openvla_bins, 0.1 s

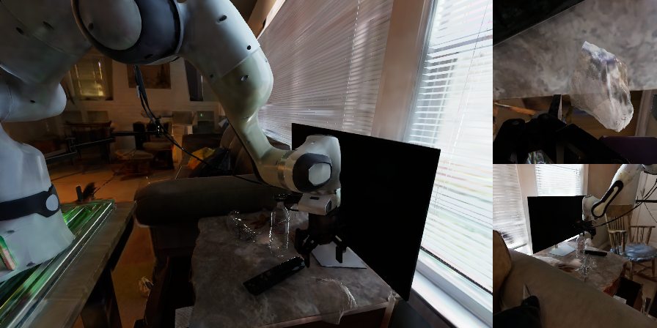R 209 272 538, 6 99 12, 99 -7 12, 88. Camera 509, 1 -96 -27

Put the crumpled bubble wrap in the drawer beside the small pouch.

128 136 130 127 130 128 255
